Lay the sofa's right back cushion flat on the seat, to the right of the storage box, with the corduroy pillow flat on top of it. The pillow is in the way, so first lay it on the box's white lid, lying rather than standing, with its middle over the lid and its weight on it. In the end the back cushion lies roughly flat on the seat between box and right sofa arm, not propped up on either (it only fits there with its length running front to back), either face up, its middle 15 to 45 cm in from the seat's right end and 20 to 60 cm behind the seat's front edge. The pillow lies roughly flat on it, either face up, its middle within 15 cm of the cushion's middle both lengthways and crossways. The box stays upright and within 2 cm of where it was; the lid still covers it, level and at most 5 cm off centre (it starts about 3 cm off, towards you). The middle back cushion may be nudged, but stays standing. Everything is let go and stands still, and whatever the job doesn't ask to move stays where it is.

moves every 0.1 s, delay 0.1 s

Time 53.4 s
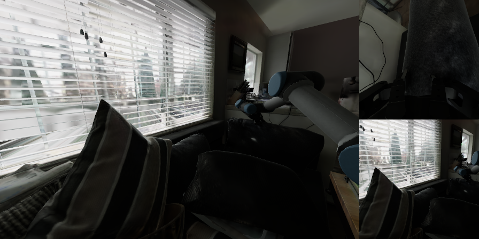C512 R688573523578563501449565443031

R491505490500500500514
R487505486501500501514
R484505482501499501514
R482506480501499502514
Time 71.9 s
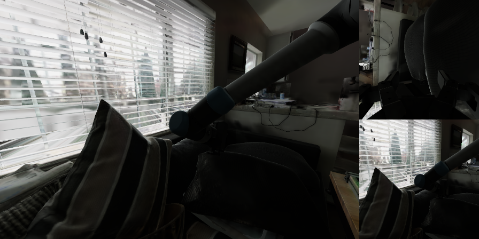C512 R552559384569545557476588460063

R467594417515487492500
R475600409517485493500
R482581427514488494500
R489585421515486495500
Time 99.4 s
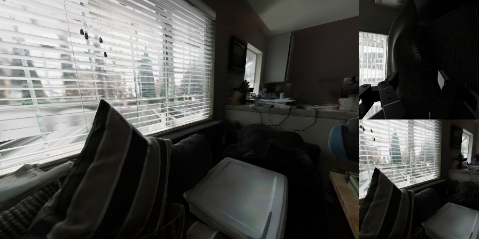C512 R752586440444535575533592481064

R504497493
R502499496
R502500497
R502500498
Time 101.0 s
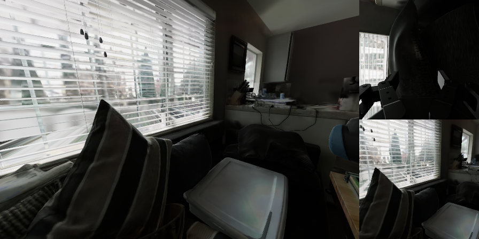C512 R753585437444535575532593481064

hold
hold
hold
hold
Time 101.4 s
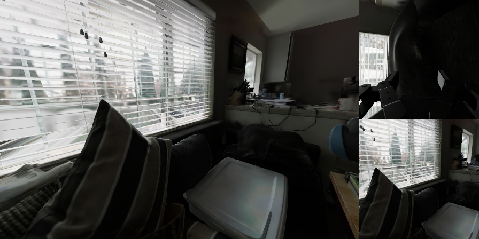C512 R754585437444535575532593481064

done
